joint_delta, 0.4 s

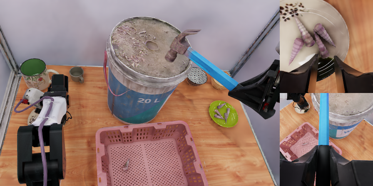R joints 15 85 130 -69 -30 -9, 288 -146 476, 64 69 -35, 72 -69 -6, 21. L joints 3 122 88 -32 -24 -67, 476 363 27, 34 42 -84, 92 -32 21, 31. Camera 6 193 867, 56 -19 -81, -10 -98 16

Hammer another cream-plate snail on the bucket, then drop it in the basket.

R500500500500500500479 L500501508487499498501
